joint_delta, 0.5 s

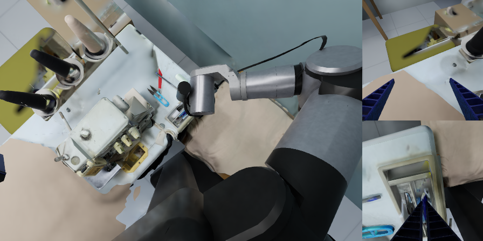R joints -21 -74 54 -119 -53 59 53, 205 -295 10, 0 0 -100, -100 0 0, 8. L joints -3 29 24 -126 46 74 103, 437 331 230, 78 -19 -60, -26 -97 -3, 103. Camera 169 -201 727, 2 -4 -100, -60 -80 2

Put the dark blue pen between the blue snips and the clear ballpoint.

R497472475462477519558492
